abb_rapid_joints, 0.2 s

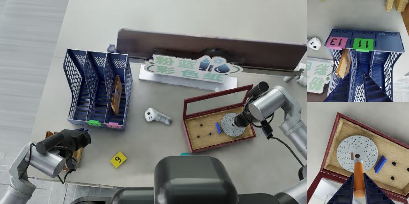R joints -39 -68 32 -101 -72 85 87, 370 -318 132, 1 0 -100, -61 79 0, 18. L joints 25 70 20 -136 68 57 -113, 324 319 198, 46 -22 -86, 16 97 -17, 21. Camera 71 49 1255, 33 0 -94, -2 -100 0
T_ROB_R: MoveAbsJ [-38.6,-68.0,31.8,-101.1,-71.7,84.8,86.7], vmax, fine, tool0;
T_ROB_R: g_MoveTo 18.1;
T_ROB_L: MoveAbsJ [24.5,70.2,19.5,-135.6,68.4,56.9,-113.1], vmax, fine, tool0;
T_ROB_L: g_MoveTo 21.4;

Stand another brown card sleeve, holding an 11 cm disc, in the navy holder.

T_ROB_R: g_MoveTo 0.0;
T_ROB_L: MoveAbsJ [42.1,62.0,33.7,-136.1,76.4,54.0,-97.2], vmax, fine, tool0;
T_ROB_L: g_MoveTo 22.1;
